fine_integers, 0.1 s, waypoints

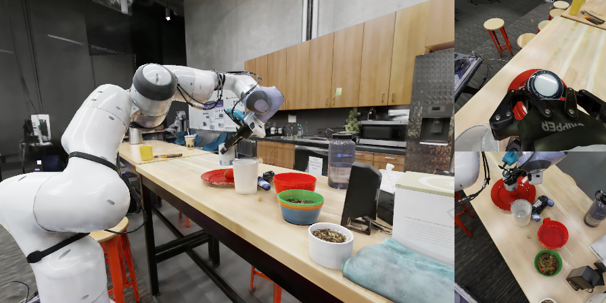R 654 32 135, -14 70 -70, 98 20 0, 71. Camera -183 -482 289, 85 51 -16, 51 -86 -4
65399,3234,13480,-15489,-18911,-6542,7131

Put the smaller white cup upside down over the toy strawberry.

65891,2630,12680,-15610,-18986,-6460,3163
